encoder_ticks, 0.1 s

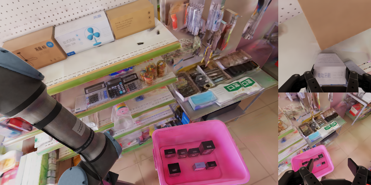R joints -71 -53 -112 -77 81 16, 375 -359 135, 50 0 -87, 1 -100 0, 88. L joints -18 -110 -57 -103 90 59, 323 856 100, 0 0 -100, 21 -98 0, 69. Camera 79 -16 463, 52 30 -80, 30 -94 -16
1238,1450,772,1177,2968,2227,88,1843,793,1404,877,3075,2723,69

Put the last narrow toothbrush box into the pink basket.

1238,1450,772,1177,2968,2227,88,1843,791,1414,868,3075,2724,29
